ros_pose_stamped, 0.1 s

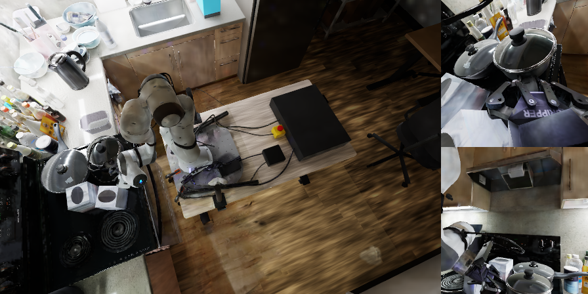R 394 -87 86, 49 -65 -59, -87 -38 -30, 39. Camera -43 474 1254, -13 -36 -93, -94 35 0
pose: {position: {x: 0.3936, y: -0.0874, z: 0.0863}, orientation: {x: 0.709, y: -0.541, z: 0.436, w: 0.123}}
gripper: {position: 0.0390}

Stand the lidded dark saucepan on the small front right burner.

pose: {position: {x: 0.4004, y: -0.0902, z: 0.0796}, orientation: {x: 0.699, y: -0.553, z: 0.437, w: 0.121}}
gripper: {position: 0.0001}
